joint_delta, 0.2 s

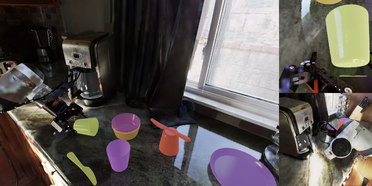R joints 29 13 7 -137 -64 122 -35, 454 134 20, 37 -64 -67, -87 -50 0, 88. Camera 213 -407 479, 67 57 -47, 66 -75 1

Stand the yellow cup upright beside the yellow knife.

R440398481447619623334500
